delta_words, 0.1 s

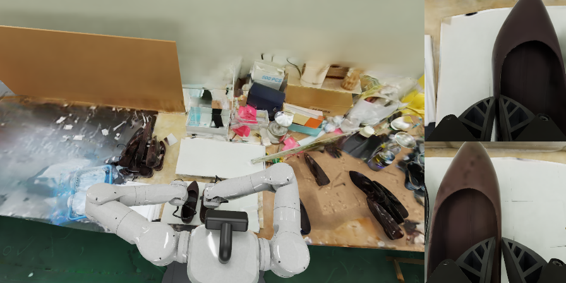R 24 1214 366, 7 98 19, 99 -4 -12, 8. L -151 1222 379, -1 99 17, 99 3 -10, 9. Camera 1347, 1 84 53, 100 -1 0

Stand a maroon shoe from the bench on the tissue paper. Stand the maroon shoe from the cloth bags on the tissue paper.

R left 1 down 12 away 5 tipnear 3 cw 1 tipleft 1 close 8 L right 2 down 7 away 5 tipnear 3 close 9
